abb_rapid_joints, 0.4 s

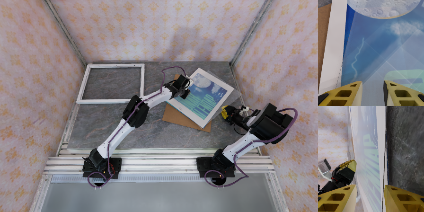R joints -46 106 36 7 -68 28, 314 -405 42, 78 53 -34, -28 -18 -94, 28. L joints -43 155 133 -24 -1 -2, 471 -184 26, 50 -49 -71, -70 -72 1, 23. Camera -112 3 852, 49 0 -87, 0 -100 0
T_ROB_R: MoveAbsJ [-46.2,106.3,35.6,6.6,-68.1,28.1], vmax, fine, tool0;
T_ROB_R: g_MoveTo 27.5;
T_ROB_L: MoveAbsJ [-42.8,155.0,133.4,-23.5,-1.2,-2.0], vmax, fine, tool0;
T_ROB_L: g_MoveTo 22.6;

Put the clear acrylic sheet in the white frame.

T_ROB_R: MoveAbsJ [-45.7,104.9,34.2,16.0,-75.8,36.5], vmax, fine, tool0;
T_ROB_L: MoveAbsJ [-42.6,156.1,134.6,-25.5,-0.5,-0.8], vmax, fine, tool0;
T_ROB_L: g_MoveTo 23.6;
